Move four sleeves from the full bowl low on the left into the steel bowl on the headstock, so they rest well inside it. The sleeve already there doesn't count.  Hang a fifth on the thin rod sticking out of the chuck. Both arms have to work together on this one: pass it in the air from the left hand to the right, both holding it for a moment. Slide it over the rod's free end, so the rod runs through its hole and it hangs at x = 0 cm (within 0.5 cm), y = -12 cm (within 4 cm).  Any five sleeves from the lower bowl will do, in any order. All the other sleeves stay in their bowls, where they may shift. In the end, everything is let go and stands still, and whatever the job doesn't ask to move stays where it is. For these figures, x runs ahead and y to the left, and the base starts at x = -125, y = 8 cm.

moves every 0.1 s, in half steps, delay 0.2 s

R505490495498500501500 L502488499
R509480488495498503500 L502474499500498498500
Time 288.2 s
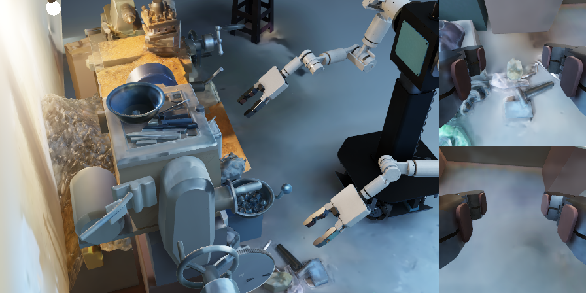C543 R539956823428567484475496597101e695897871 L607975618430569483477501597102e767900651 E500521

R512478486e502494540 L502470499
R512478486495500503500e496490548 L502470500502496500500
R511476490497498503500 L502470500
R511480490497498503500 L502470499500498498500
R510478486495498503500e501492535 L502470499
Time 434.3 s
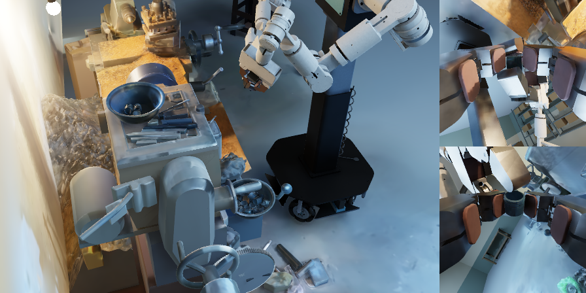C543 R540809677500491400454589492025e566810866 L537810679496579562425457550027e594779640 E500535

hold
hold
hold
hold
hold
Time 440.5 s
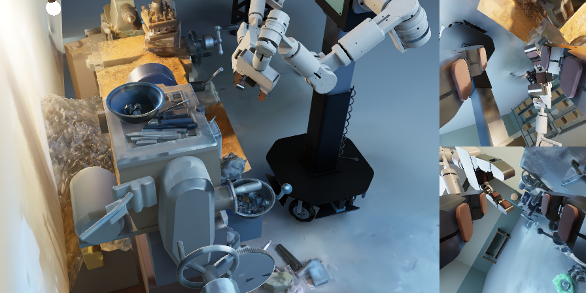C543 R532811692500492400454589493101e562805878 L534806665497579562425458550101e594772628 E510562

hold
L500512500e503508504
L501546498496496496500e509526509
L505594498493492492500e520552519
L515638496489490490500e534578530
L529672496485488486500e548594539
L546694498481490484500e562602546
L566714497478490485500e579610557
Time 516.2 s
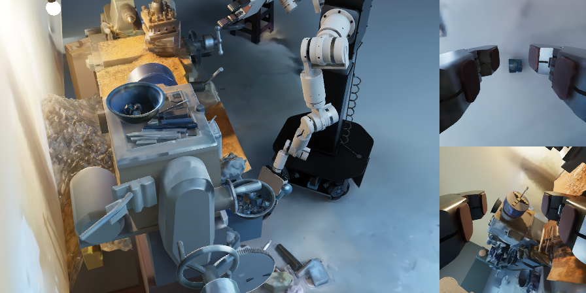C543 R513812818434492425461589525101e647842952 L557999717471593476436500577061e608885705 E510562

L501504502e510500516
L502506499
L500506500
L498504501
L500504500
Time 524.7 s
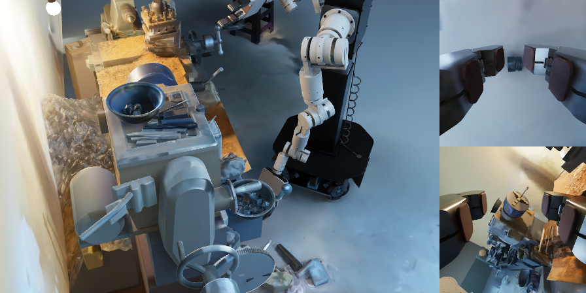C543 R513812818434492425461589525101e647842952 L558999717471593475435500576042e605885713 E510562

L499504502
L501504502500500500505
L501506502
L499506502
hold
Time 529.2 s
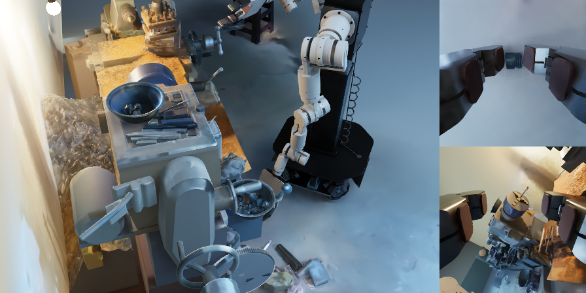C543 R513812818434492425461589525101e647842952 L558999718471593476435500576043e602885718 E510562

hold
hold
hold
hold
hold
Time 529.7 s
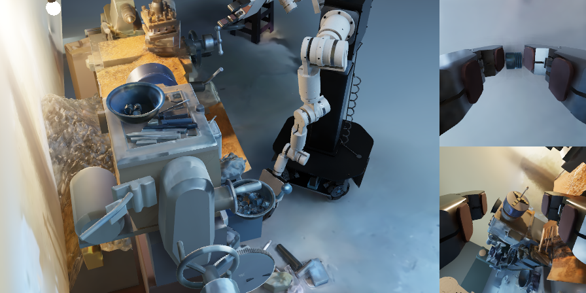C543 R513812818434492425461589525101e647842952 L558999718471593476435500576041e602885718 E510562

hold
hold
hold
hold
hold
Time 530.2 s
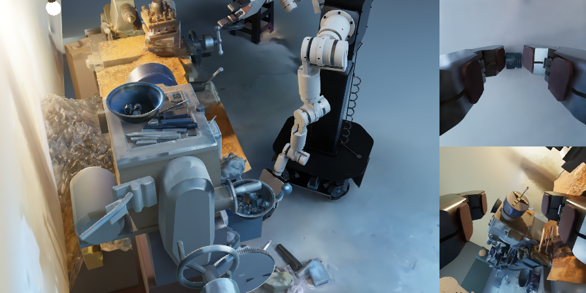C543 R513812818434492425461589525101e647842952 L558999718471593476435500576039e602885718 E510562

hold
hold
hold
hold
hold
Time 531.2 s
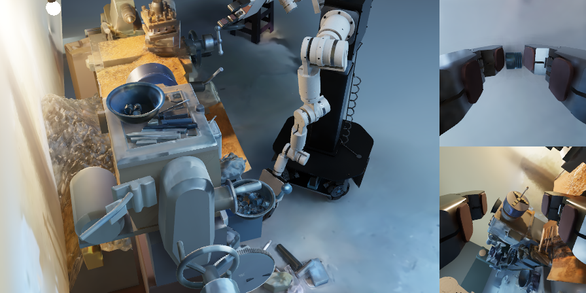C543 R513812818434492425461589525101e647842952 L558999718471593476435500576043e602885718 E510562

hold
hold
hold
hold
hold
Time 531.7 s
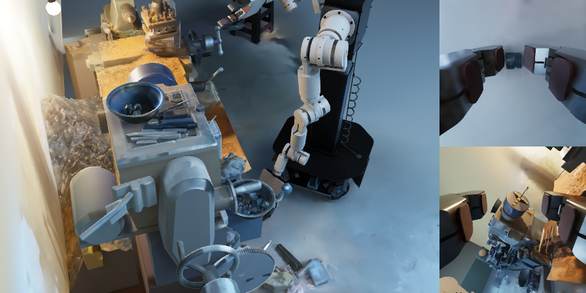C543 R513812818434492425461589525101e647842952 L558999718471593476435500576041e602885718 E510562

hold
hold
hold
hold
hold
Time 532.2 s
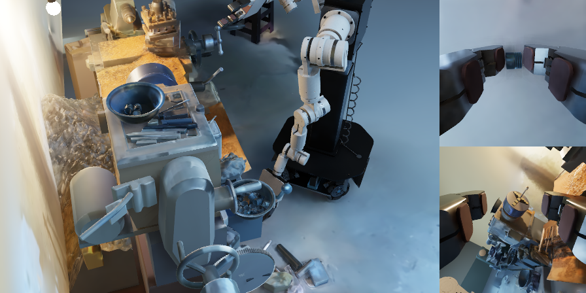C543 R513812818434492425461589525101e647842952 L558999718471593476435500576039e602885718 E510562

hold
hold
hold
hold
hold
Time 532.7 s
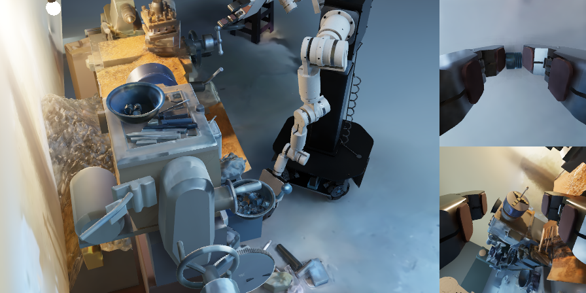C543 R513812818434492425461589525101e647842952 L558999718471593476435500576040e602885718 E510562

hold
hold
hold
hold
hold
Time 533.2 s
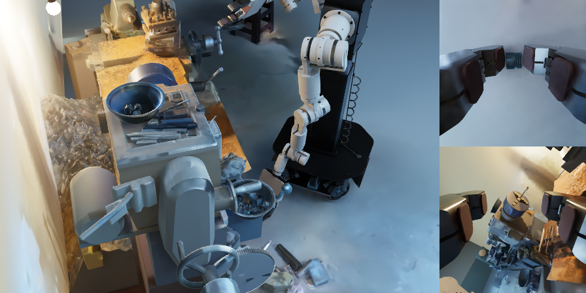C543 R513812818434492425461589525101e647842952 L558999718471593476435500576043e602885718 E510562

hold
hold
hold
L498504501500500500485
L498506499500500500485
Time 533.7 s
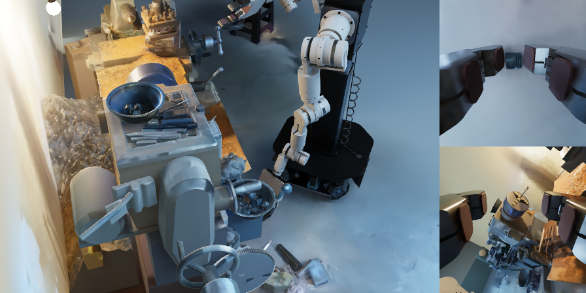C543 R513812818434492425461589525101e647842952 L558999718471593476435500576043e602885718 E510562

L498504499500500500505
hold
L500502500500500500505
hold
L502494499
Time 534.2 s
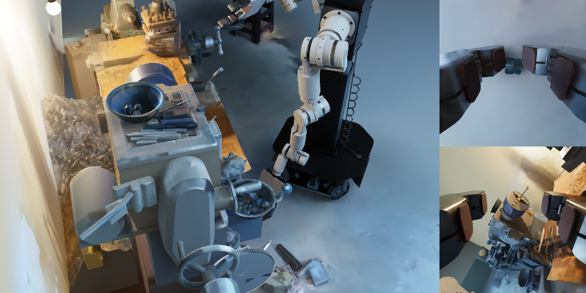C543 R513812818434492425461589525101e647843952 L558999718472593476436500576023e603886717 E510562

L502486501500500500506
L508482500
L511478501
L508486500
L506486500
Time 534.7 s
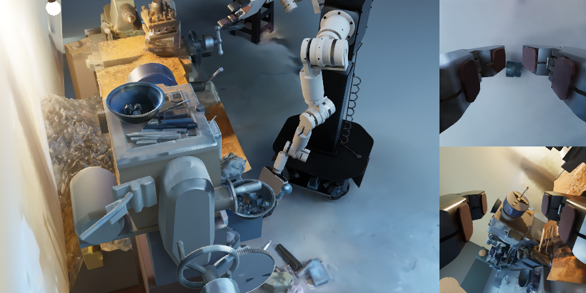C543 R513812818434492425461589525101e647843952 L558999720471593476436500577027e609886714 E510562

L505478503
L507486502
L506486500
L506478500
L506486500
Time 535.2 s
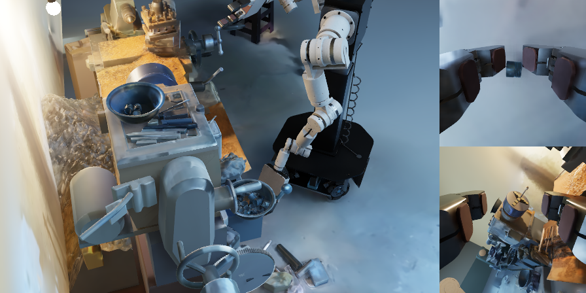C543 R513812818434492425461589525101e647843952 L560999721472593476436500577027e618886709 E510562

L504498501
hold
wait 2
L499508498
L500514500
L498514501
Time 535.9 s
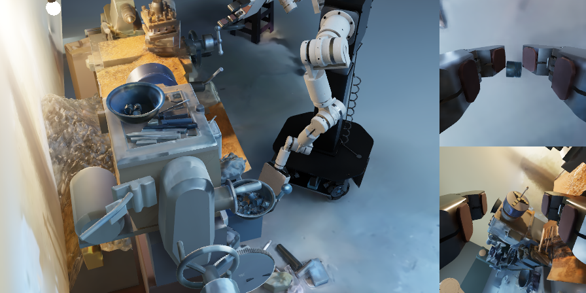C543 R513812818434492425461589525101e647843952 L561999720472593476435500576027e620886708 E510562

L498512501
L500510500
L498506501
L498506501
L500508500
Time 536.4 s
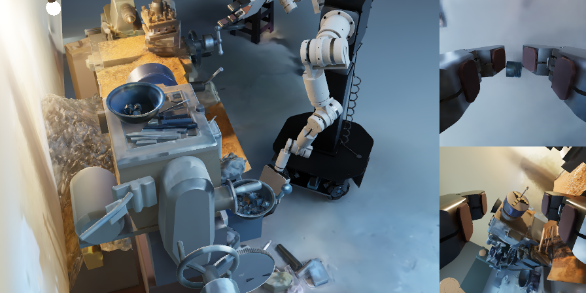C543 R513812818434492425461589525101e647843952 L561999719472593476435500576027e617886709 E510562

L500510500
L498508501
L498506501
L499506502
L498506501
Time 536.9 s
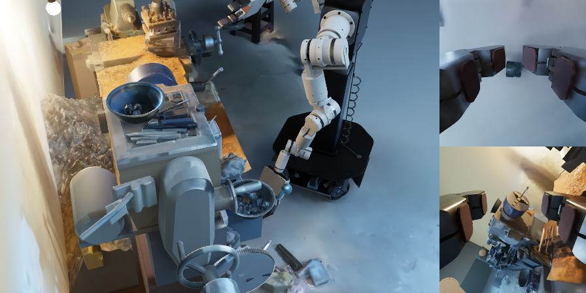C543 R513812818434492425461589525101e647843952 L560999719472593475435500576027e614886711 E510562

L498506501
L500506500
L500504500
L500504500
L498506501
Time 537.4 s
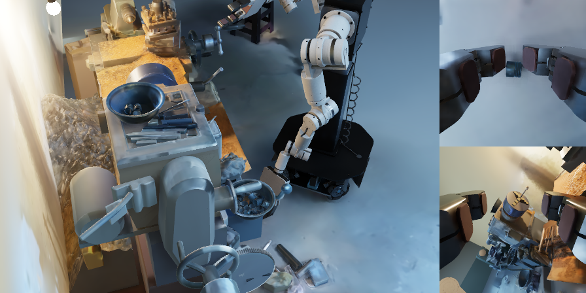C543 R513812818434492425461589525101e647843952 L560999719472593475435500576027e612886712 E510562

L498506501
L499506502
L501506502
L501504502
L500504500
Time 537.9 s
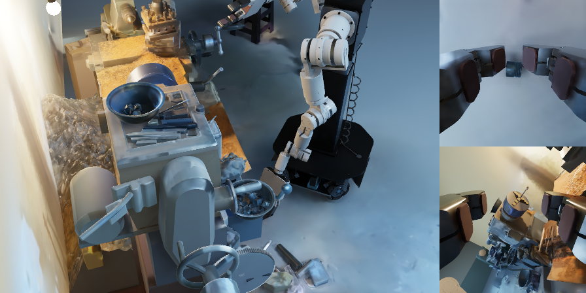C543 R513812818434492425461589525101e647843952 L560999719472593475435500576027e610886714 E510562

hold
hold
hold
hold
L500500500500500500517
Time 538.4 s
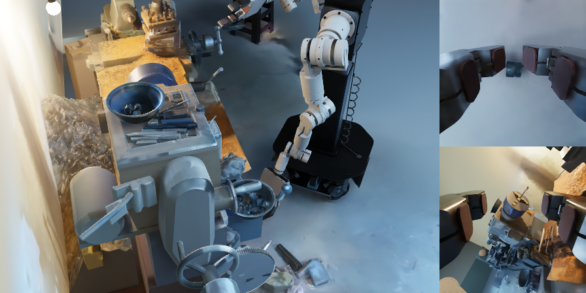C543 R513812818434492425461589525101e647843953 L560999719472593475435500576027e609886714 E510562

L498500501500500500517
hold
hold
hold
hold
hold
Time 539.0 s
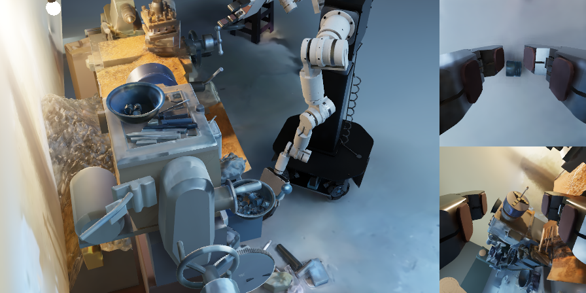C543 R513812818434492425461589525101e647843953 L560999719472593475435500576039e609886714 E510562

hold
hold
hold
hold
hold
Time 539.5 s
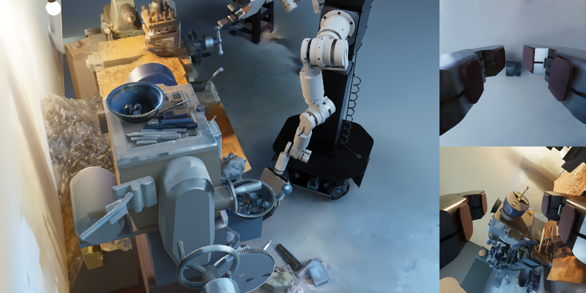C543 R513812818434492425461589525101e647843953 L560999719472593475435500576040e609886714 E510562

hold
hold
hold
hold
hold
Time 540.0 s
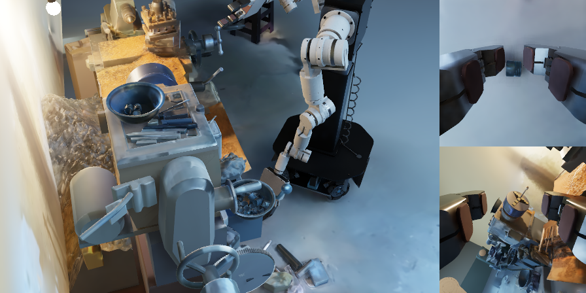C543 R513812818434492425461589525101e647843953 L560999719472593475435500576042e609886714 E510562

hold
hold
hold
hold
hold
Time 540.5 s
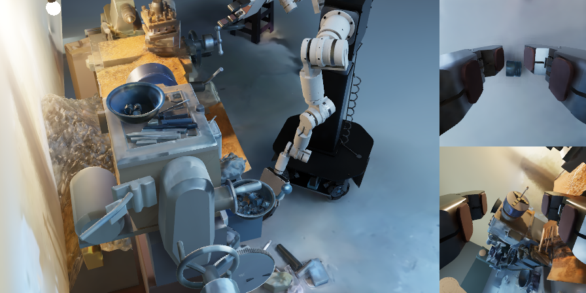C543 R513812818434492425461589525101e647843953 L560999719472593476435500576043e609886714 E510562

hold
hold
hold
hold
hold
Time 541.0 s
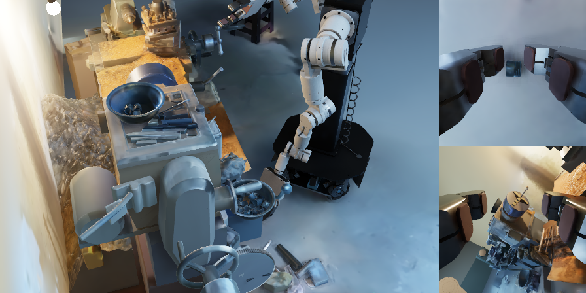C543 R513812818434492425461589525101e647843953 L560999719472593476435500576041e609886714 E510562

hold
hold
hold
hold
hold
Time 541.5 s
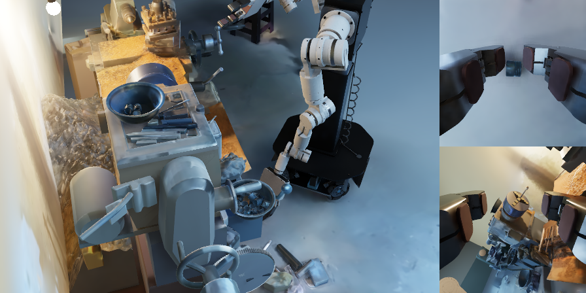C543 R513812818434492425461589525101e647843953 L560999719472593476435500576040e609886714 E510562

hold
hold
hold
hold
hold
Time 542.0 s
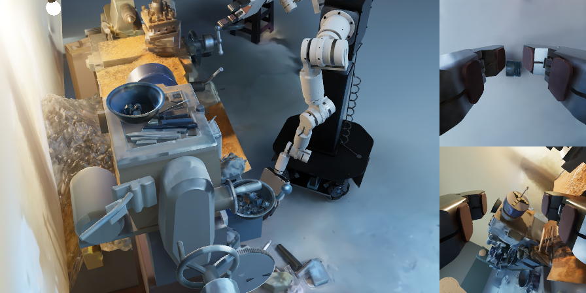C543 R513812818434492425461589525101e647843953 L560999719472593476435500576042e609886714 E510562

hold
hold
hold
hold
hold
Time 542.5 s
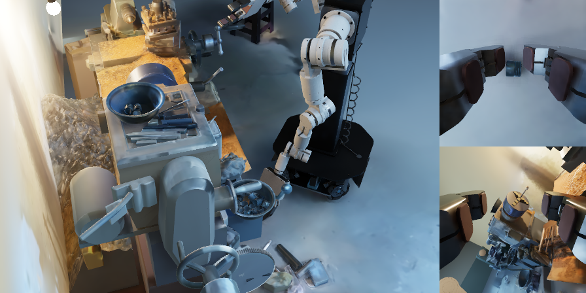C543 R513812818434492425461589525101e647843953 L560999719472593476435500576042e609886714 E510562

hold
hold
L502502501
L505502505
L505502505
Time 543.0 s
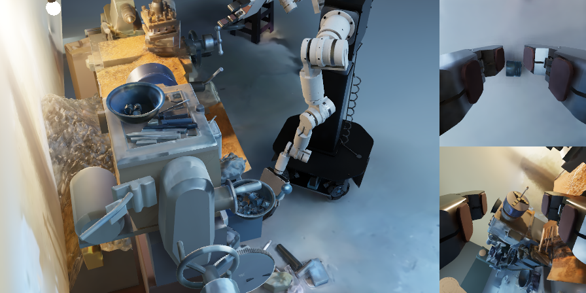C543 R513812818434492425461589525101e647843953 L560999719472593476435500576043e608886714 E510562

L505504505
L505504503
L503502503
L503502503
L503502503
